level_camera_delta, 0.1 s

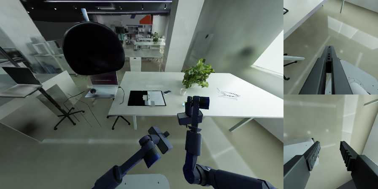R 373 584 327, 34 94 -3, 94 -35 -6, 33. L 174 609 247, 58 74 34, 51 0 -86, 0. Base. Camera 754, 0 63 78, 100 0 0

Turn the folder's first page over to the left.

R500500500500500500498 L500500500500500500501 B510500500
